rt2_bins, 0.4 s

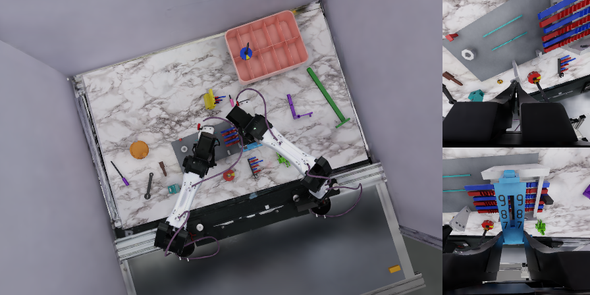R 297 -87 142, 10 1 -100, 4 -100 -1, 44. L 269 90 110, 22 -21 -95, -30 -94 14, 0. Camera 228 49 1462, 5 -1 -100, -29 -96 0

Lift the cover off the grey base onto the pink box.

0 128 128 128 127 128 128 255 128 128 128 128 128 128 255
